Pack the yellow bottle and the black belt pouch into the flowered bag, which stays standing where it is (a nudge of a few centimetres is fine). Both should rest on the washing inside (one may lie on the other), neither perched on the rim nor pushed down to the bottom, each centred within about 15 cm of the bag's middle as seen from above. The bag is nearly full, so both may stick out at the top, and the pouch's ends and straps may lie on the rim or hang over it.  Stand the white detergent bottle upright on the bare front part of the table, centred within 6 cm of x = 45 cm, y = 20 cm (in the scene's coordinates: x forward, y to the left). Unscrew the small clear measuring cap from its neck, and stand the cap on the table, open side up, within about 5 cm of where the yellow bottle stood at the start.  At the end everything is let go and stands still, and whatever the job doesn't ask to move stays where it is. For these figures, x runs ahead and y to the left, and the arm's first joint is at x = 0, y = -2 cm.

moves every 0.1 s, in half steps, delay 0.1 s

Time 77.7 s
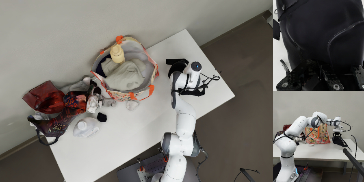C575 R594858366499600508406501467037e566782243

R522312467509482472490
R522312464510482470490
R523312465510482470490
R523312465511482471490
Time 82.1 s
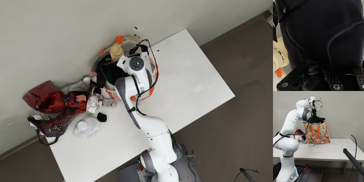C575 R494791355488596524524526407036e537766232

R498500506
hold
hold
hold
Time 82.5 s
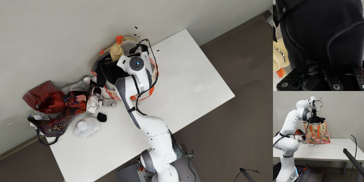C575 R494791356488596525524527407036e537767232

hold
hold
hold
R500500497500500500540
R500500497500500500540
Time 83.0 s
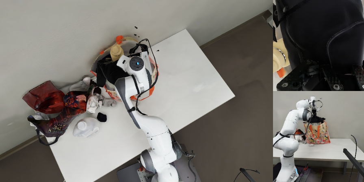C575 R493791356488596525524528407037e537767232

R500500497500500500540
R503502492498500499540
R504500491498500499534
R507500490498500499524
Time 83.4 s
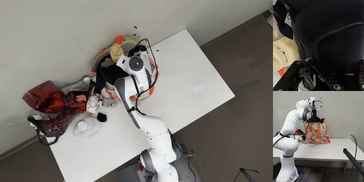C575 R493791357487596526524529407073e537767232

R506500489497500500515
R504500491497500500506
R504498491
R503498492
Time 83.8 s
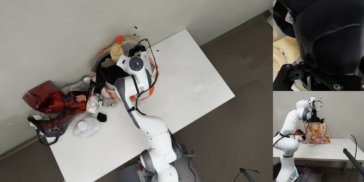C575 R493791357488596526524528407088e537766232

R503498492
R502498494
R501500496
hold
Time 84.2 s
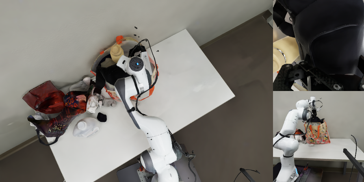C575 R494791356488596526524528407088e537766231

hold
R503472485503492500500
R509444474506484499500
R508404446508484499500
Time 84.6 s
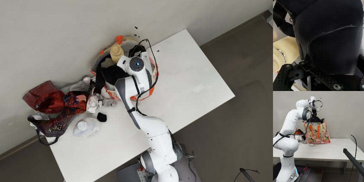C575 R494789356488596526526529408088e538764229

R505376422507484500500
R475394389499514504500
R445426370490544510500
R417470367482570514500
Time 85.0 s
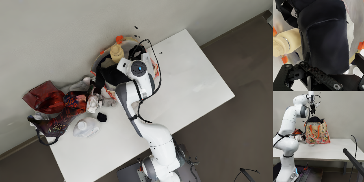C575 R493772343487595529521531407088e539757221

R402500370478584516500
R400518376477590515500
R405524383478594513500
R402532383477594511500
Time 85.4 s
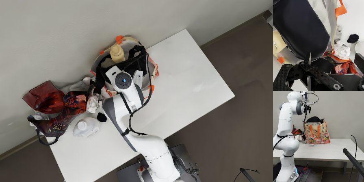C575 R476772323488597521477518404088e537751211

R397536384478594509500
R390548389481588506500
R385558393482582504500
R384574404486572499500
